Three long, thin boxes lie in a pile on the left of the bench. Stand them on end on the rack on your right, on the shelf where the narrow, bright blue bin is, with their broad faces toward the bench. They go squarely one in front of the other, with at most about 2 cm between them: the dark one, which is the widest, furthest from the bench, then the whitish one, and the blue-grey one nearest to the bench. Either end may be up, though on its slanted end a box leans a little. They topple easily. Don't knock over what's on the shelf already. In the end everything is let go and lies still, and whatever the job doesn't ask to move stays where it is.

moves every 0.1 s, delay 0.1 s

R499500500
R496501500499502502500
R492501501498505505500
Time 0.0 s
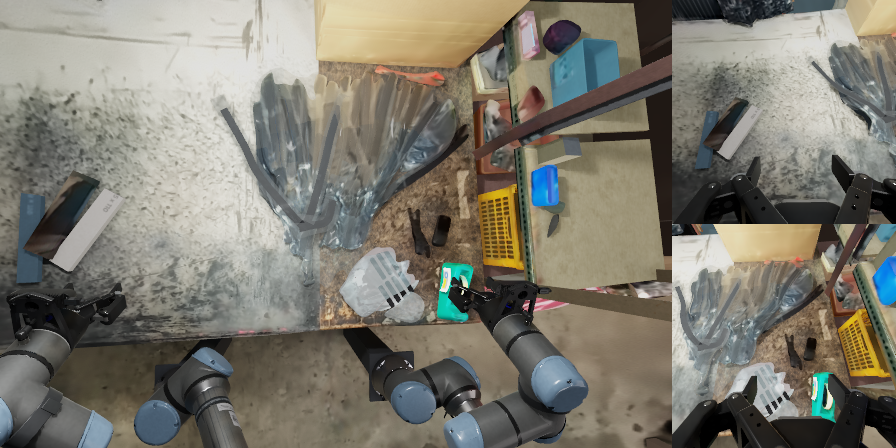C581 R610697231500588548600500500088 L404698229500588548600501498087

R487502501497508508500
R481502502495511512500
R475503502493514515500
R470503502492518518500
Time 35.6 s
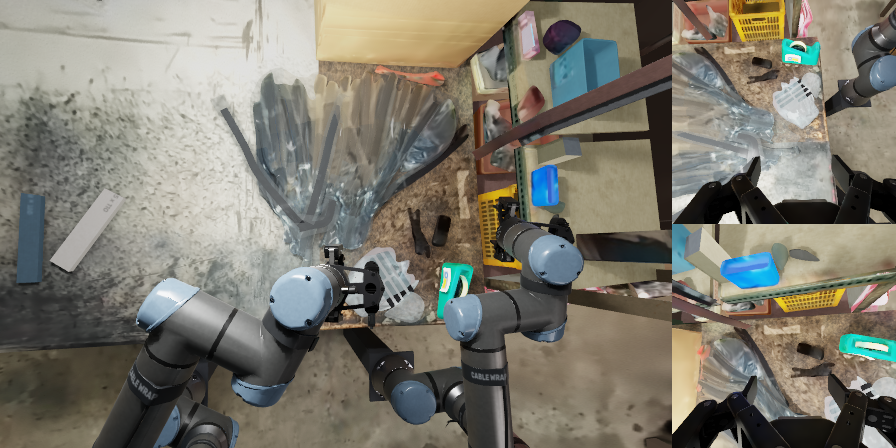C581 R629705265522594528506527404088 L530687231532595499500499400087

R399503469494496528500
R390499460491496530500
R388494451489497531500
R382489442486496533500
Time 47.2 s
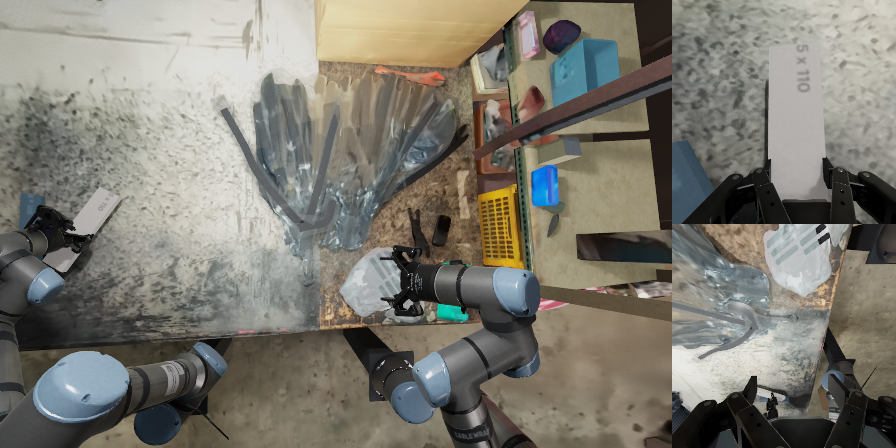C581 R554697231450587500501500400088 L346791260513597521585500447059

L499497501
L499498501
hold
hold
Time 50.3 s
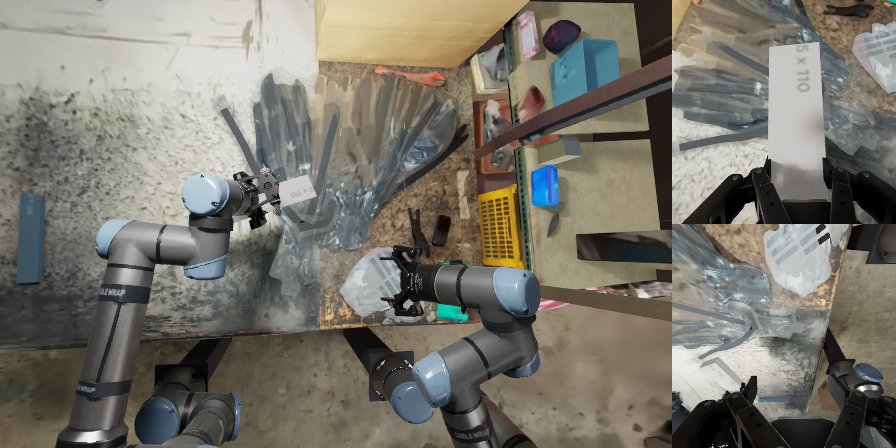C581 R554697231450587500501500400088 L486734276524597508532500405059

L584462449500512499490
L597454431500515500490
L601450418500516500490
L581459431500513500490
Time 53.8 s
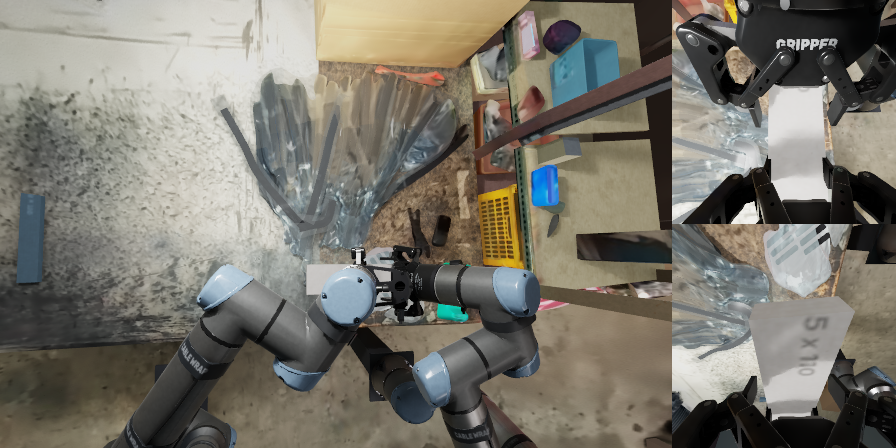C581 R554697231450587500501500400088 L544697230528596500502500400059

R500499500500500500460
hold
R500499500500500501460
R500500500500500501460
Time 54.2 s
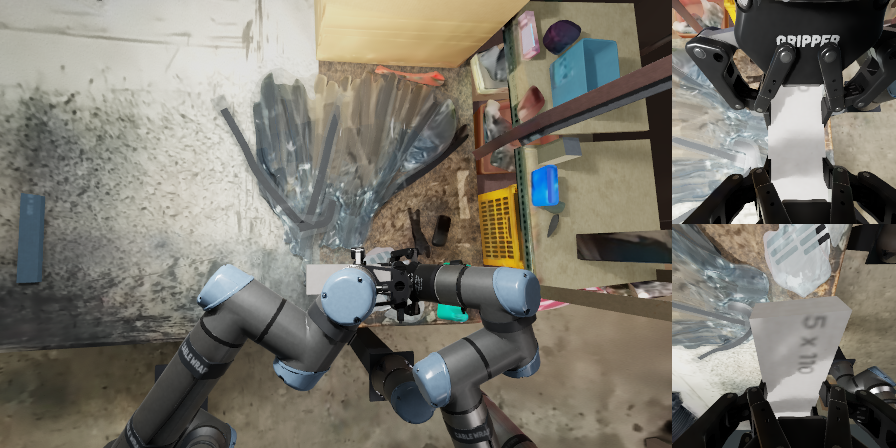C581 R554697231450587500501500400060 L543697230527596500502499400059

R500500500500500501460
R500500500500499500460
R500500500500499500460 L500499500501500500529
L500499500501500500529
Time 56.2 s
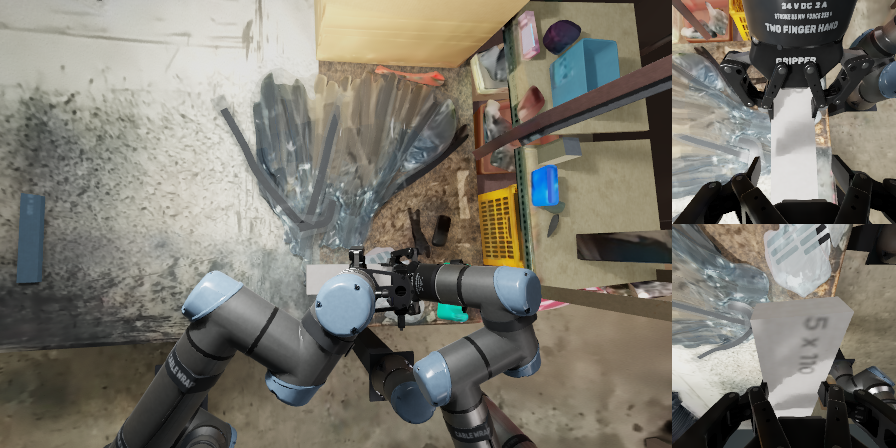C581 R554697231450587499502500400059 L541688230528596501502501400087

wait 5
R503501502500501499490
R513504510502501496490
R529507521505502491490
R549510535509503485490
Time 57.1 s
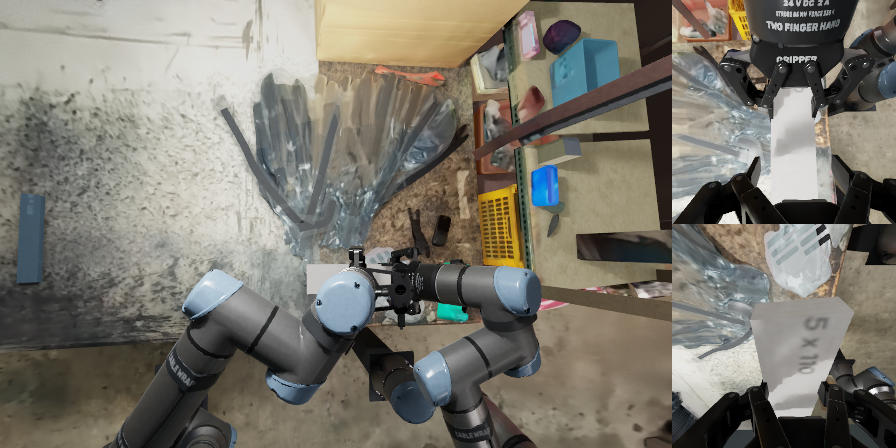C581 R555697232451587500501501400059 L541688230528596501502500400087

R572511548512503479490
R595511557514504473490
R617508562515504467490
R597505548511503473490
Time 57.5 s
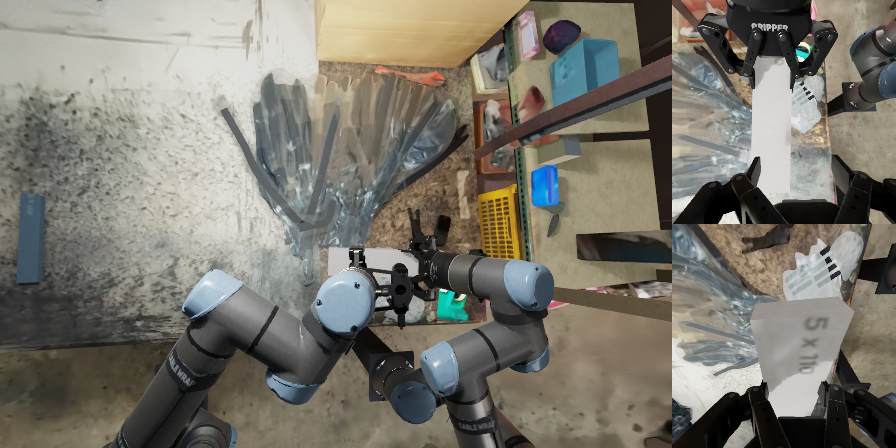C581 R570700241466593509499509400059 L541688230528596501502500400087

R612501546510503469490
R627495543508503465490
R604494533506502472490
R622488531505502467490
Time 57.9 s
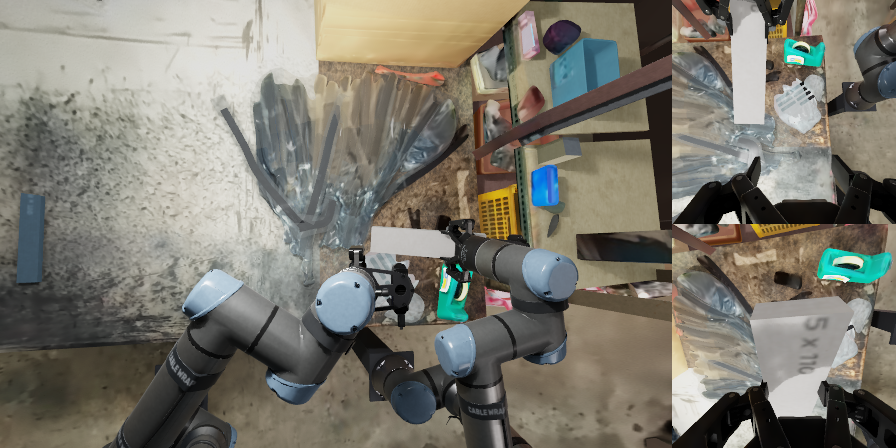C581 R598701252491598518500518402059 L541688230528596501502500400087

R636481525502502464490
R611483518501502470490
R625475513499502467490
R631468505496503465490
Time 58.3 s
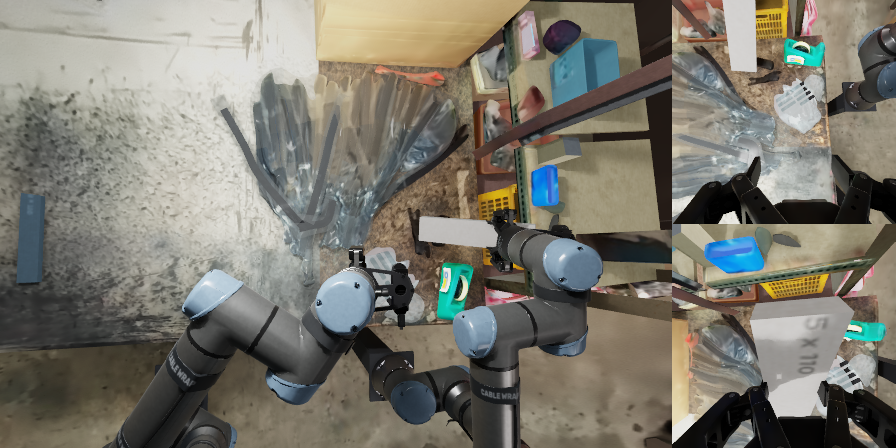C581 R627697258519596520503519402059 L541688230528596501502500400087

R605473502496502472490
R612467496494503470490
R611462491492503469490
R612458486491504469490
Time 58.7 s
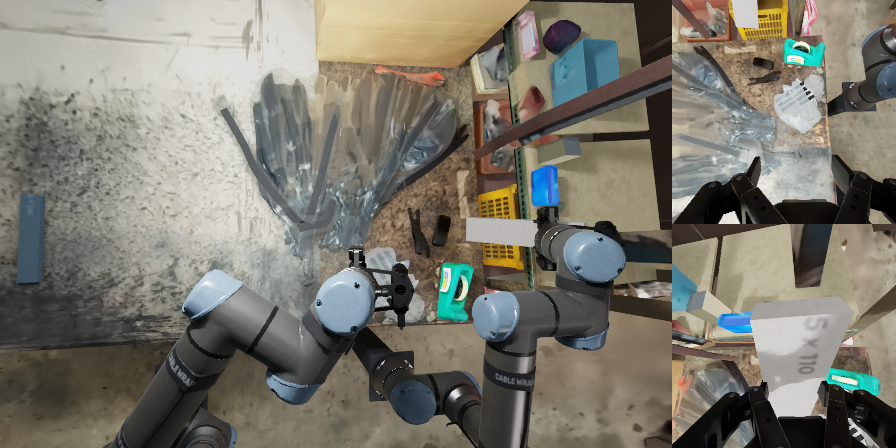C581 R655691258543589515506514401059 L541688230528596501502501400087

R605457484490504470490
R589462483490503475490
R566470486492503481490
R543480490494502488490
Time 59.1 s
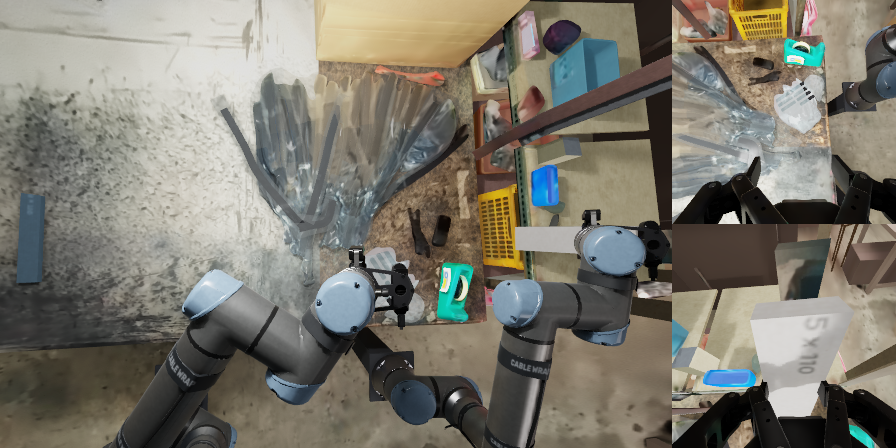C581 R680681254563577507505505400059 L541688230528596501502501400087

R525488494497501493490
R513494497498500496490
R507497499
R504498500
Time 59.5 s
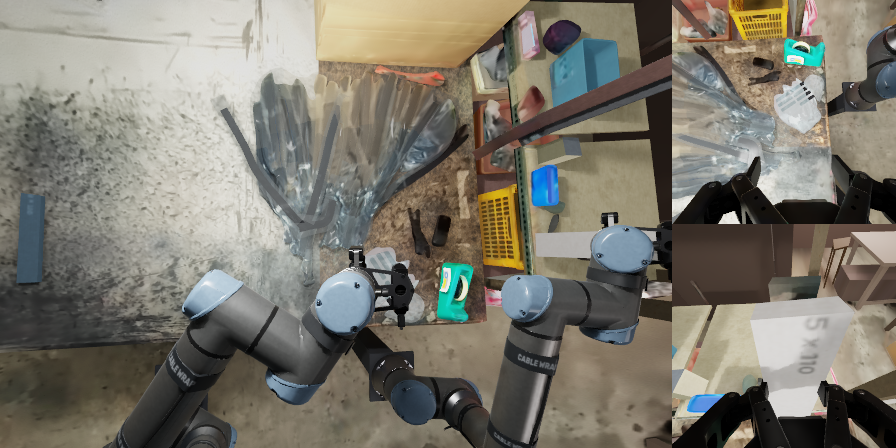C581 R687677251569572503504501400059 L541688230528596501502500400087

R502499500
hold
hold
hold
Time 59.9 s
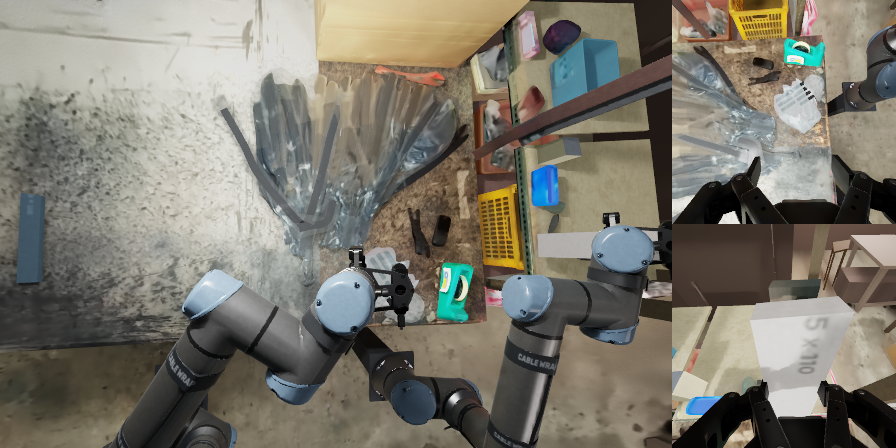C581 R688677251570572503504500400059 L541688230528596501502500400087

hold
R506501500500501497490
R512502499500501494490
R518502499500501491490
R518503499500501491490
R520503499500501491490
R521503498501501491490
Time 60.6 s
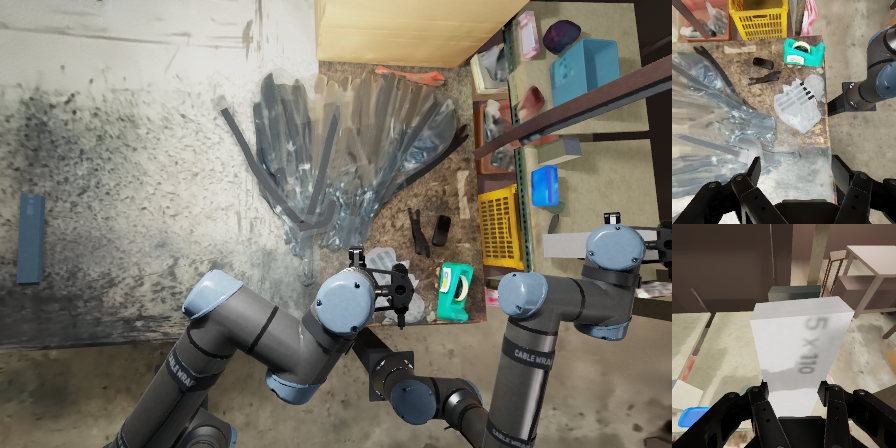C581 R692677251574567502503500400059 L541688230528596501502500400087

R522504498501500490490
R521504498501500491490
R521505498501500491490
R521505498501500492490
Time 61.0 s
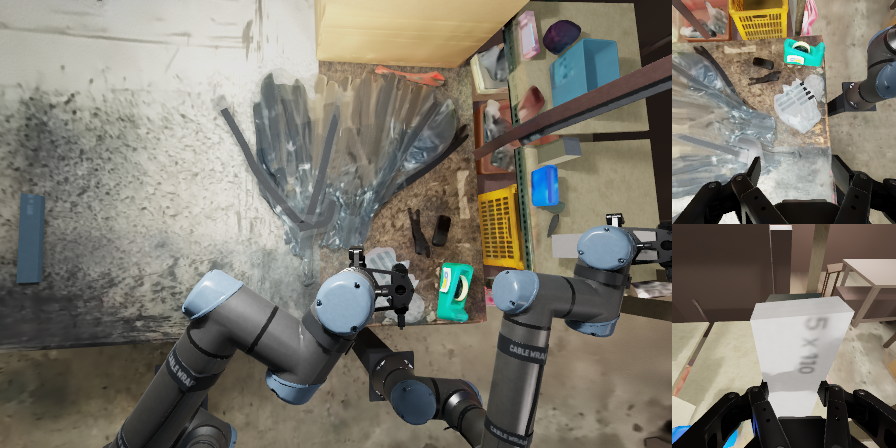C581 R697678251579561502503499400059 L541688230528596501502500400087

R522506498500500492490
R521506499500500493490
R521508499500500494490
R521510499500500495490
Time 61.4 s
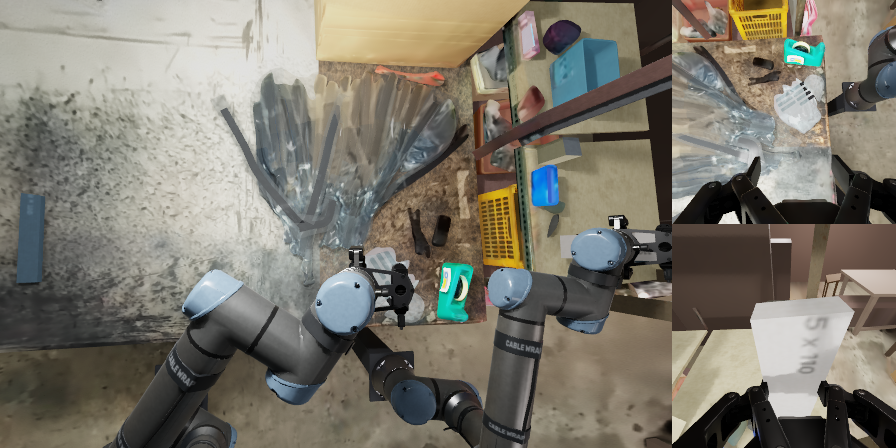C581 R702680251583556502503499400059 L541688230528596501502500400087

R521511499500500496490
R518510499
R517512500
R515514500
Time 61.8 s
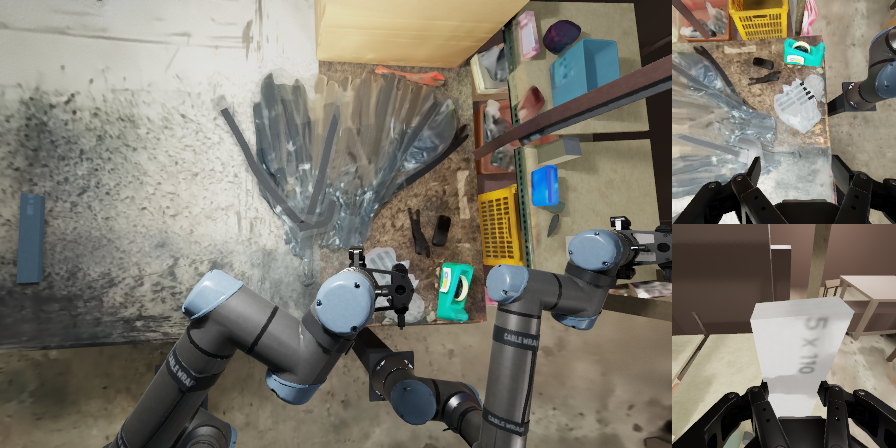C581 R707682250585553502503499400059 L541688230528596501502500400087

R512513500
R508513500
R505511500
R503510500
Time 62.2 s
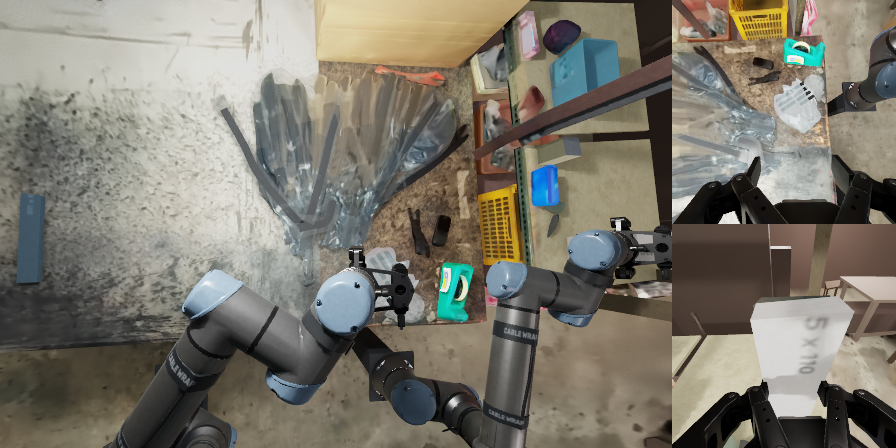C581 R710685250585552502503499400059 L541688230528596501502500400087

R501509500
R500508500
R500508500
R500506500
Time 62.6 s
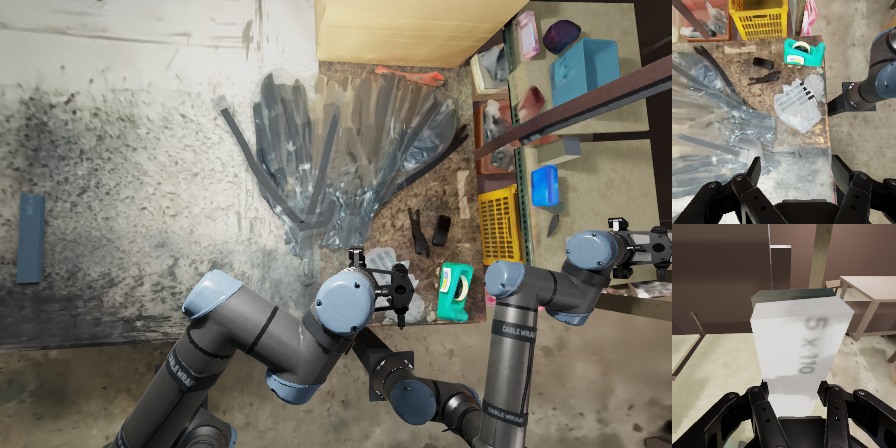C581 R711687250585552502503499400059 L541688230528596501502500400087

R500505500
R500503500500500500529
R499502500500500500529
R499502500500500500529
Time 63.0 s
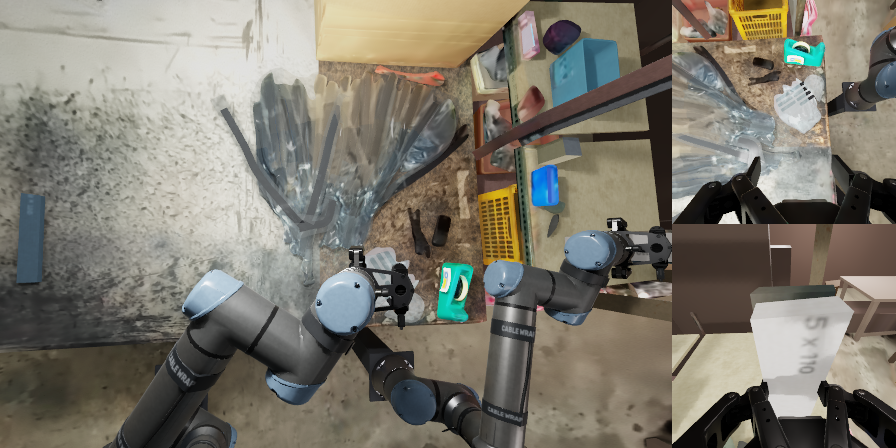C581 R711687250586552502503499400059 L541688230528596501502500400087

R499502500500500500529
R499501500500500500527
R499501500500500500511
R494496500
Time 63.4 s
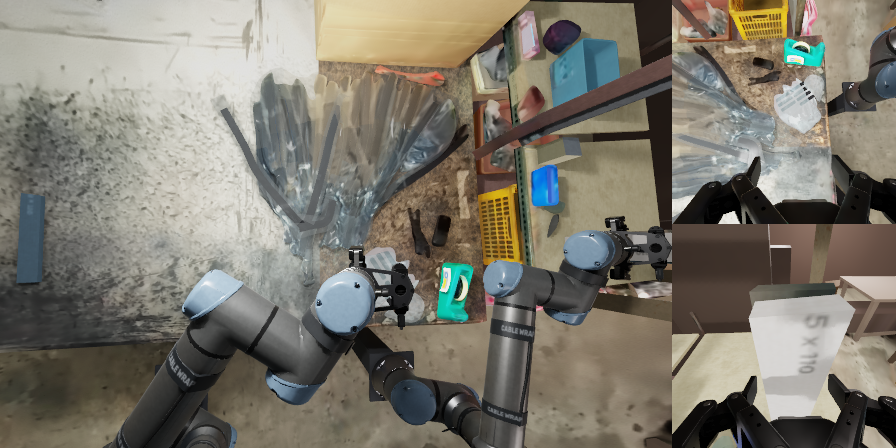C581 R711688250586552502503499400088 L541688230528596501502500400087

R490492499
R486489499
R483485499
R482484499
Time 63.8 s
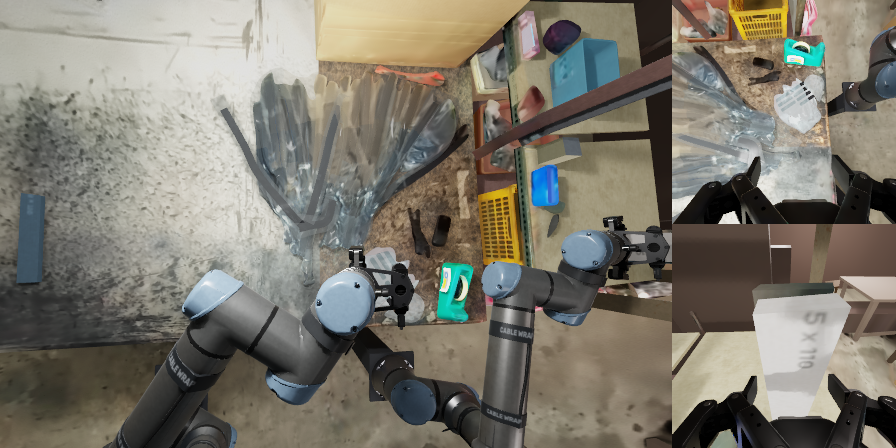C581 R709687250585552502503499400088 L541688230528596501502500400087

R481483498
R480483498
R482484498
R487487499
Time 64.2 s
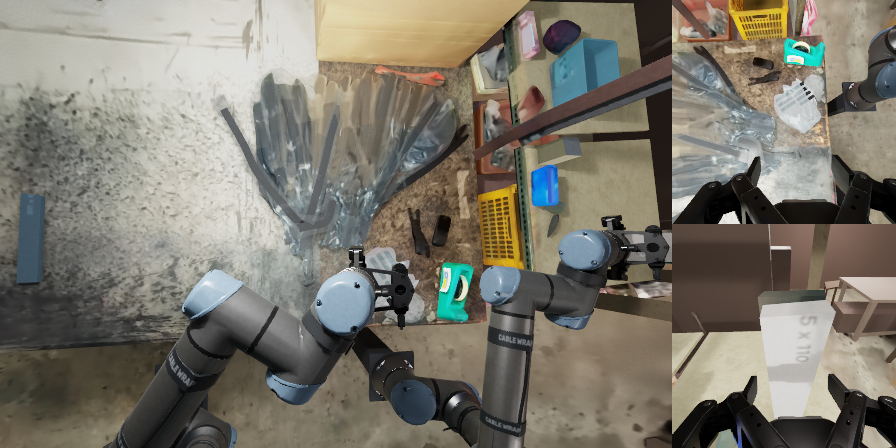C581 R704684250585552502503499400088 L541688230528596501502500400087

R492491499
R496494499
R498496499
R499497499
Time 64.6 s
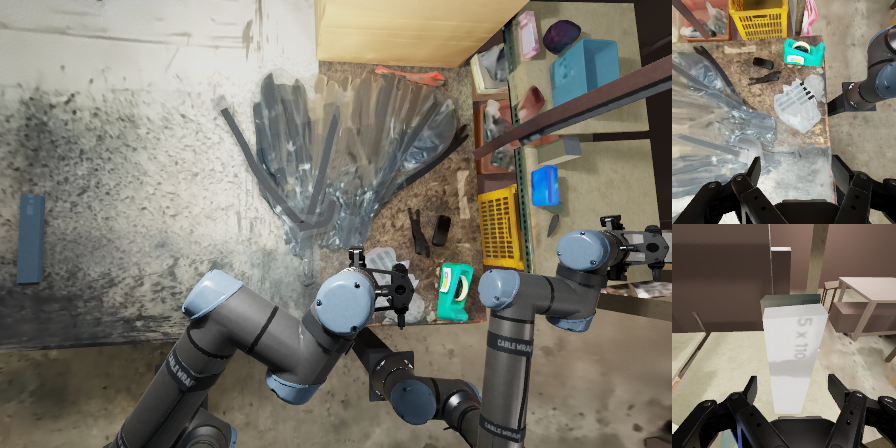C581 R702682250586552502503499400088 L541688230528596501502500400087

R500497500
R500497500
R500498500
hold
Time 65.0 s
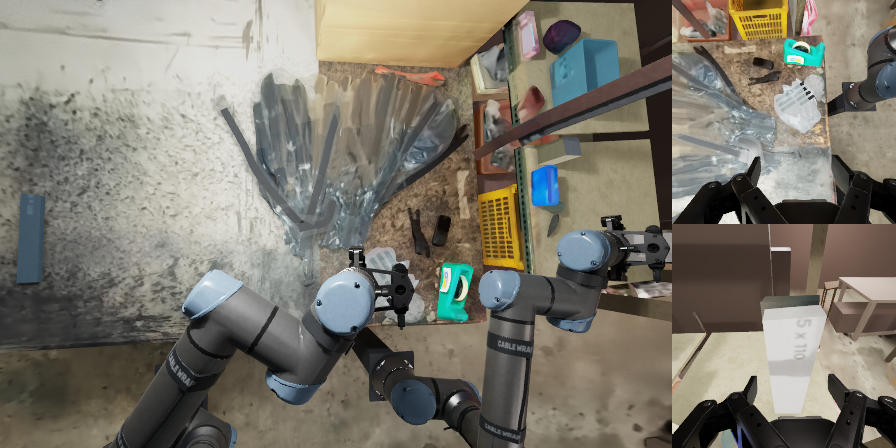C581 R702681250586552502503499400088 L541688230528596501502500400087

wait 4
R497502501501500501500
R489507505502499504500
R475515510504497509500
R458525516506495515500
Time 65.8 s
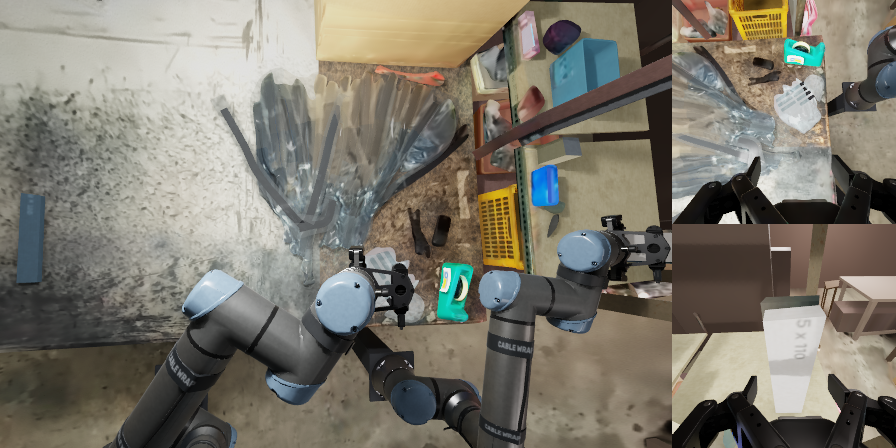C581 R701681250585553503503500400088 L541688230528596501502500400087

R438533521508494521500
R418541524510493527500
R397546525511492533500
R378549523511492538500
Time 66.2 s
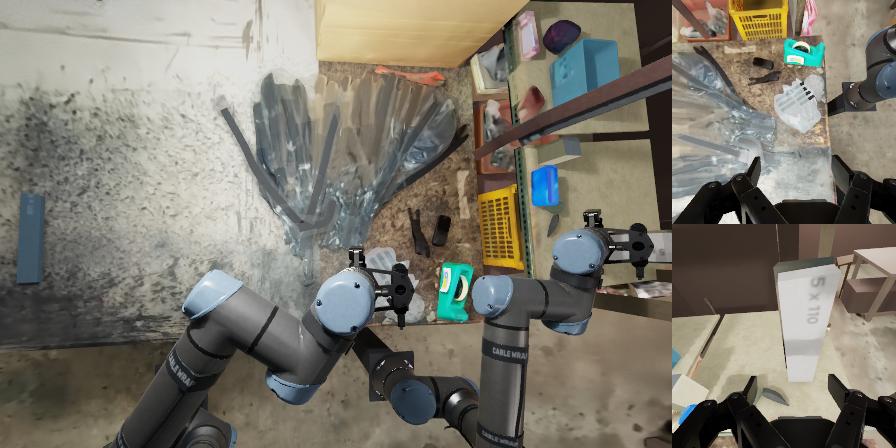C581 R688688256576565511507508401088 L541688230528596501502500400087

R401538516508494531500
R388536511506494534500
R375534504504494537500
R398526501502495530500
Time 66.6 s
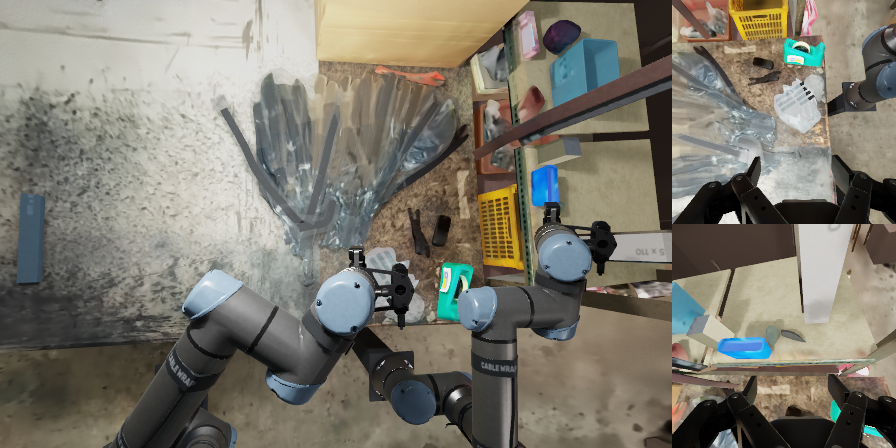C581 R661698261554582522509520402088 L541688230528596501502500400087

R381524493501495535500
R368520484498496538500
R393515485498497531500
R379511475495497535500
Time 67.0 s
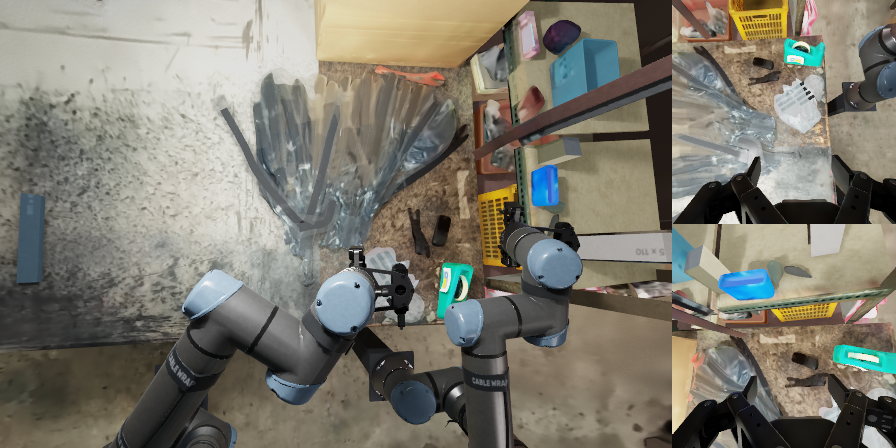C581 R633704262527593526507525403088 L541688230528596501502500400087

R371505465492496537500
R396503469493497529500
R388497460491497532500
R387491452488497532500
